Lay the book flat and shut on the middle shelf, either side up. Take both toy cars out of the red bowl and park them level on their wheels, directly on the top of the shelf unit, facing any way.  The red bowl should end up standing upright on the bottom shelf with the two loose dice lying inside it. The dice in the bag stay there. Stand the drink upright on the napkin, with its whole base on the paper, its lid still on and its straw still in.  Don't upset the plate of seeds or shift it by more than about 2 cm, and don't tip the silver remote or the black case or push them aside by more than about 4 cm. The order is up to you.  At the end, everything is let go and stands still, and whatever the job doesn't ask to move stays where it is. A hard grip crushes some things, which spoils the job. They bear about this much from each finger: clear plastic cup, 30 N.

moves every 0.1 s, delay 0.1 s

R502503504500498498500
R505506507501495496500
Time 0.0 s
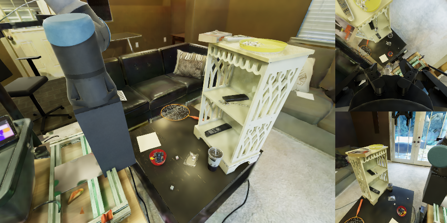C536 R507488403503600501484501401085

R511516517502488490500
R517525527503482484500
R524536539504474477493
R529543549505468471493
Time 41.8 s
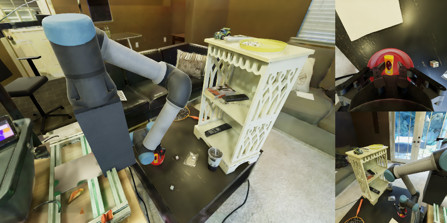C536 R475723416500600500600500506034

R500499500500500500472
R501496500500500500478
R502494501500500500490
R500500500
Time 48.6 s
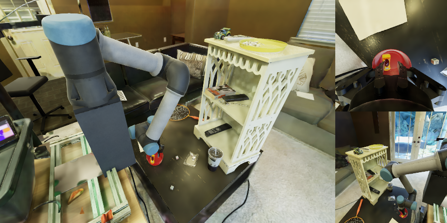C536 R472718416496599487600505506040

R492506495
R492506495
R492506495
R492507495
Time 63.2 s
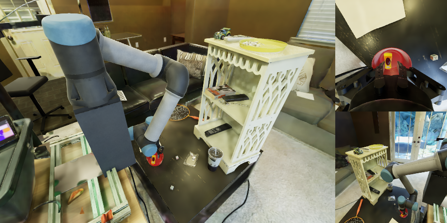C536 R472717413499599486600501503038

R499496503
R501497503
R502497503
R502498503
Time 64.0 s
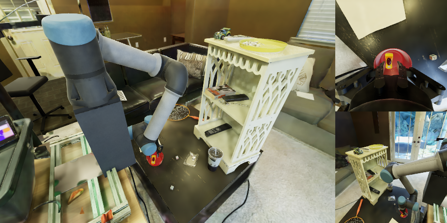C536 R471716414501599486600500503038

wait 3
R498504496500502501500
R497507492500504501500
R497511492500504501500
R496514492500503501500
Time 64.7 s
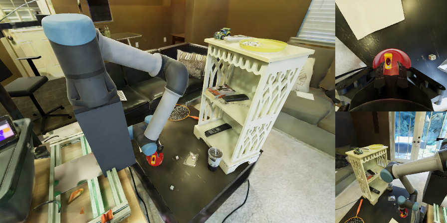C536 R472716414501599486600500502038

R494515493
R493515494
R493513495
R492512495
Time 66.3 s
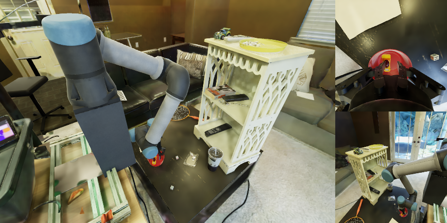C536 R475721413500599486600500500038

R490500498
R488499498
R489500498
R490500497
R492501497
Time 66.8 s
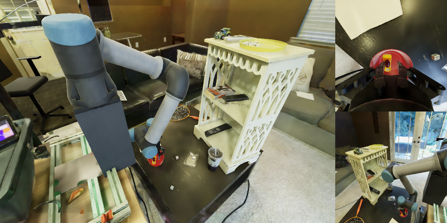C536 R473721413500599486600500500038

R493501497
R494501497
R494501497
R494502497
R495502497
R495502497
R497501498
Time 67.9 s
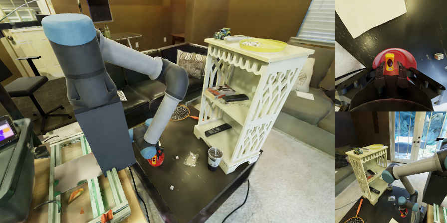C536 R471721412499599486600501500038

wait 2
R501500501500501501500
R501500501500501503500
R500500501500501505500
R501500501501501507500
R502499502501500507500
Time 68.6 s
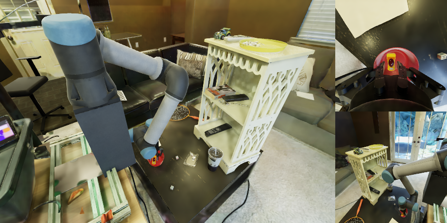C536 R470721412497599486600503499038

R503499503501500507500
R504499503501500505500
R505499503
R506500503
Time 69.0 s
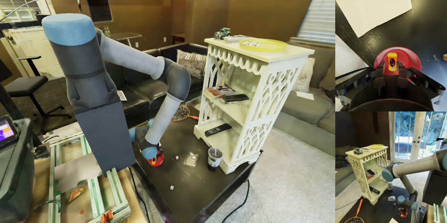C536 R469722411490599486600510499038

R507500504
R507501504
R507501504
R506501504
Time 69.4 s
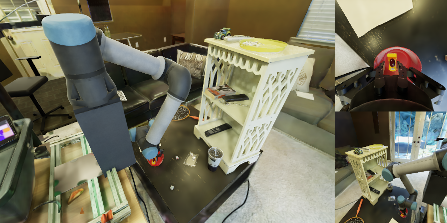C536 R469722412489598486599511499038

R505502503
R504501502500500497500
R503501502500500495500
R502501501500500493500
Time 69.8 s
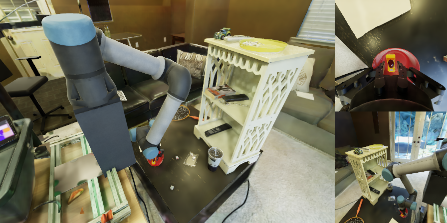C536 R470723412490599486599510499038

R501501500500500492500
R501500500500500494500
R500500500500500496500
hold
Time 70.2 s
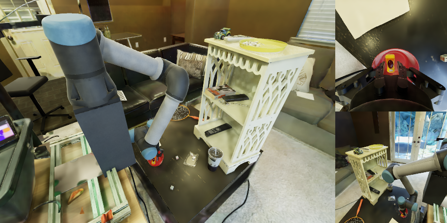C536 R470723412495599486600505499038

hold
hold
hold
hold
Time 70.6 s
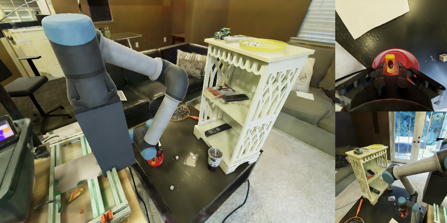C536 R470723413497599486600503499038

hold
hold
R500500500500500500462
R500500500500500500462
R500500500500500500462
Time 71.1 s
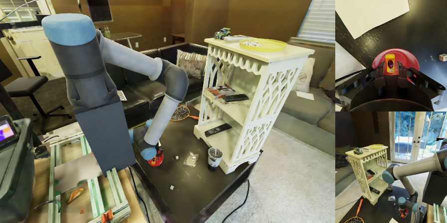C536 R470723412497599486600503499038

hold
R500500500500500500474
R500498500500500500475
R500498500500500500475
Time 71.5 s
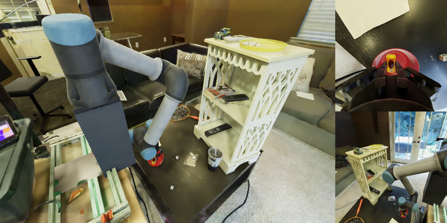C536 R470723412497599486600503499025

hold
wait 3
R502499501
R502499501
R503500501
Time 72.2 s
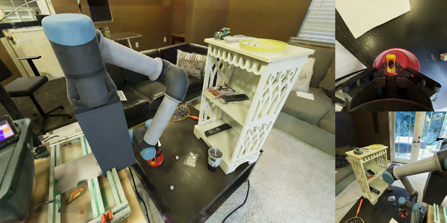C536 R469723412497599486600503499025

R503500501
R503500502
R503500502
R503500502
R503500501
R502500501
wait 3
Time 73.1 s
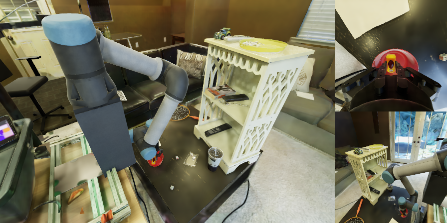C536 R470723412497599486600503499025

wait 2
R500494500
R500487500
R499470500
R499455500
R501439502
R503428504500499500490
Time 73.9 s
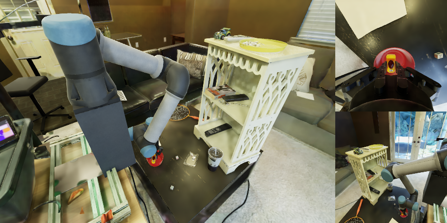C536 R470717413497599486600503499025

R511413511500497500490
R518402517500496500490
R526391523500494500490
R531382527500493499490
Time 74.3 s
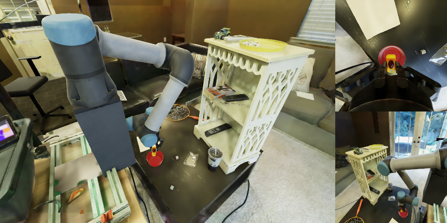C536 R473697415497599486600503500025

R533377530500493499490
R535374531500493499490
R535372532500493500490
R535372532500492500490
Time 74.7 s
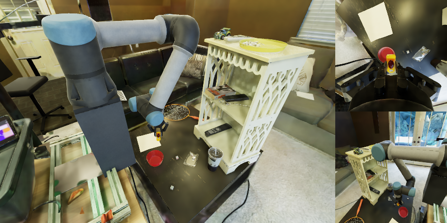C536 R482669422499599486600502506025

R535371532499492500490
R534371532499492500490
R534371532499492499490
R534372531500492499490
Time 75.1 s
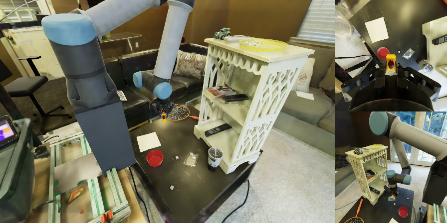C536 R492638431500599486599502512025

R534372531500492499490
R535372531500492500490
R535372532500492500490
R536371532500492500490
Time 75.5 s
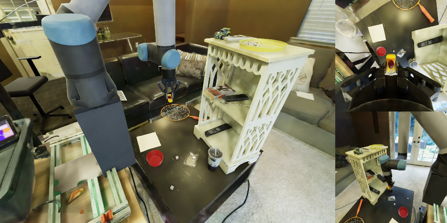C536 R501607439501599486598501518025

R538371533500492499490
R540372533500492499490
R544373534500492499490
R548375534500492499490
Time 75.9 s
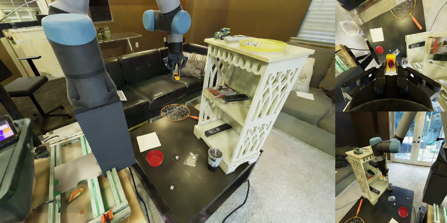C536 R511577447503599486597501524025

R554377535500492499490
R559380535500492499490
R566384535500492499490
R572387535500492500490
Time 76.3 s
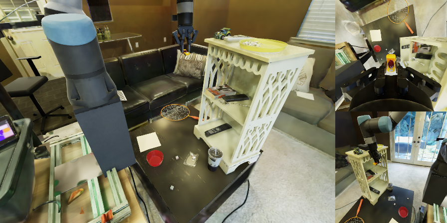C536 R524548455504599486595500531025

R579402536500493500490
R586415538500494500490
R593442540500495500490
R599465541499497500490
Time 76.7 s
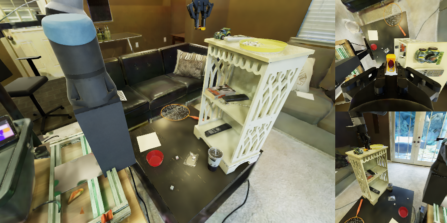C536 R542522464506599487593499536025

R603485542
R606498543
R604506542
R602510542
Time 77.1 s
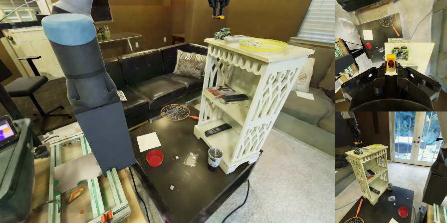C536 R567514475507599487592498538025

R591514537
R581518533
R562532525
R546545519
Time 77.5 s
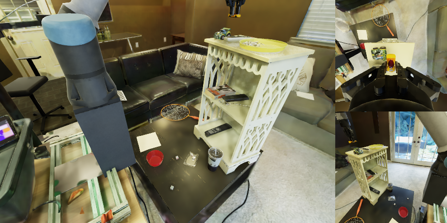C536 R589514484507599487592498538025

R530555512
R519561508
R511555504
R507547503
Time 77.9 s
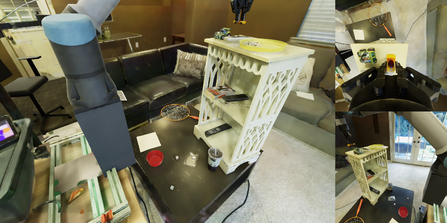C536 R598523488507599487592498538025

R503537501
R501528500
R500522500
R500518500
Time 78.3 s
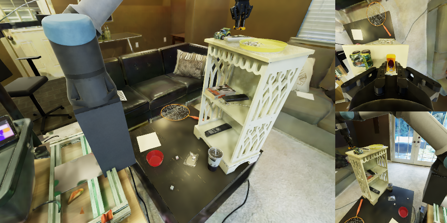C536 R599529488508599487592498538025

R500516500
R500514499
R500510499
R500506499
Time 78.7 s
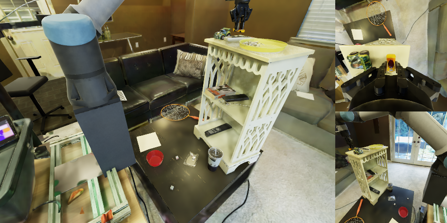C536 R599532488507599487592499538025

hold
hold
R500497500
R500496500
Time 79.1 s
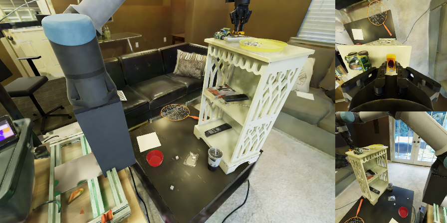C536 R599534488506599486592500538025

R500496501
R500496500
R500496500
R500497501
R500497501
R500497501
R500497501
R500497501
R500497500
R500497500
R500497500
R500497500
R500498500
R500498500
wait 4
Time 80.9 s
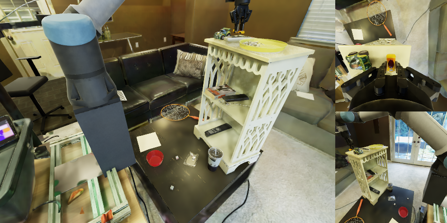C536 R599533488506599486592499538025

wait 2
R501506500
R501511499
R502515499
R503519498
R502517498
R502515498
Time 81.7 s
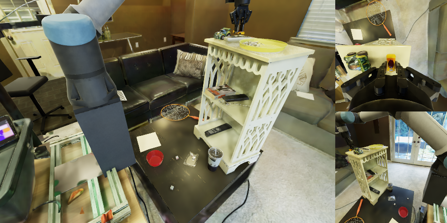C536 R600534488507599487592499538025

R501513498
R501512498
R500512498500500502519
R500511498500500502519
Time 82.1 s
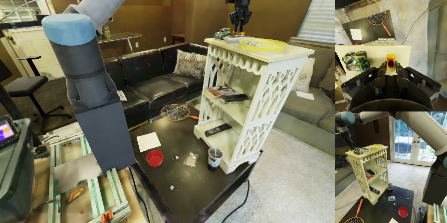C536 R600535488507599487592498538025

R500511499500500502519
R500510499500500502519
R500507499500500501515
R500504500
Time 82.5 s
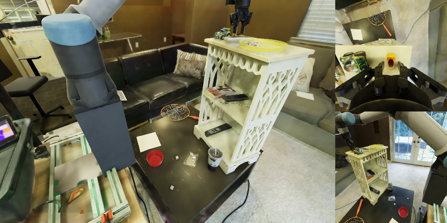C536 R600537488506599487592499538044

hold
hold
hold
R500498500
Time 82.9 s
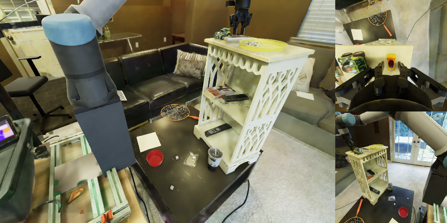C536 R600538488505599487592500538044

hold
hold
R500498500
R500498500
R500497500
R500497500
R500497501
R500497501
R500497501
R500497501
R500497501
R500498501
R500498500
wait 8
R499495500
R499488499
R497472499
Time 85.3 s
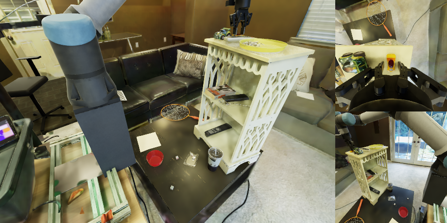C536 R600538488506599487592500538044

R496456498
R488449495
R480447492
R462459484
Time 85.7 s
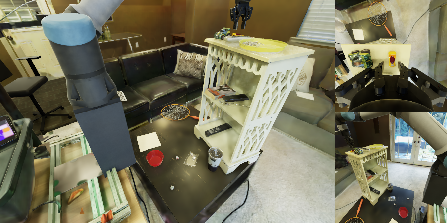C536 R599530487506599487592500538044

R445471478
R423484469
R406493462
R393499456
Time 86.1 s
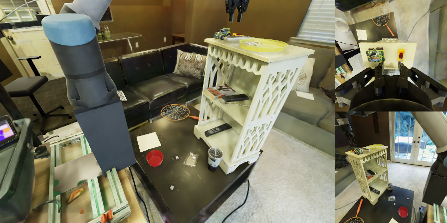C536 R587521482506599487592500538044

R384503453
R386512449499502500500
R391521447499504500500
R405542442498510500500
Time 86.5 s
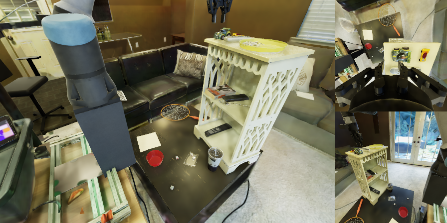C536 R561522471506599487592500538044

R418560438497514500500
R433580434496519500500
R444595431495523500500
R452604428494526500491
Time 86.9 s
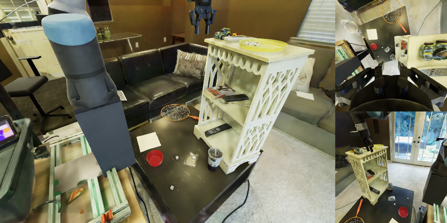C536 R541534457504599484596500528044

R457609427494527500491
R458611426494528500491
R459615425494528501490
R459617426494528501500
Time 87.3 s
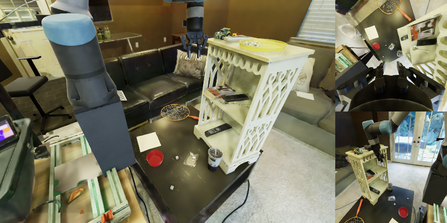C536 R530559440501598480600500507036

R459619426494527501500
R460620427494525501500
R461622428494523502500
R464622431495520502500
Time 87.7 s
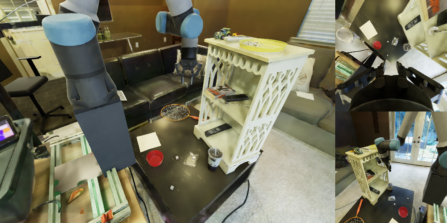C536 R522587423497597476599499484034

R466622434496517502500
R469622437497514502500
R471623440497511502500
R474624443498508501500
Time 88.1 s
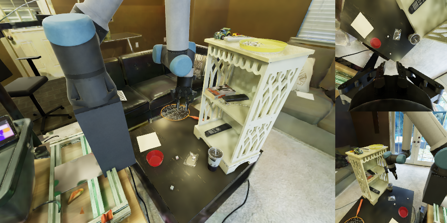C536 R516615407493596474595499470034

R475625445498505501500
R477626447499503501500
R478627448
R479627448
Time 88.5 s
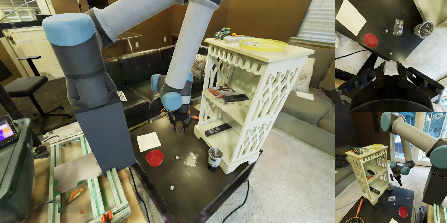C536 R512644394491596473594498465034

R479628449
R478626450
R478623451
R478614456
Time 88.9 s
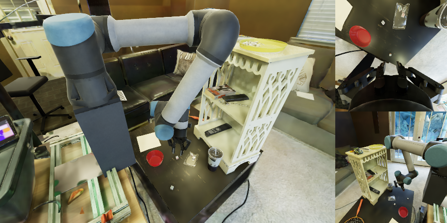C536 R509673382491596473593498464034

R479604460
R481589466
R482576472
R484558479
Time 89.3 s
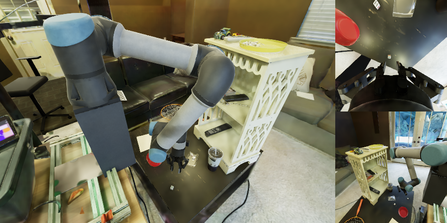C536 R507697372491596473593498464034

R486544485
R487529491
R488519495
R489512498
